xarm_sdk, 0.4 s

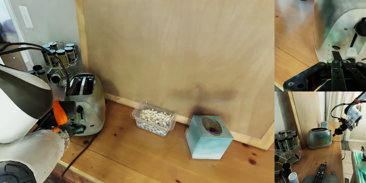R 328 -173 107, 66 49 -57, 59 -81 -1, 0. Camera 93 -550 549, 73 34 -59, 46 -89 5
arm.set_servo_cartesian([327.8, -172.8, 106.9, -179.2, -55.2, 35.7])
arm.set_gripper_position(0)

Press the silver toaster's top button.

arm.set_servo_cartesian([331.9, -171.2, 106.1, -179.5, -55.2, 36.2])
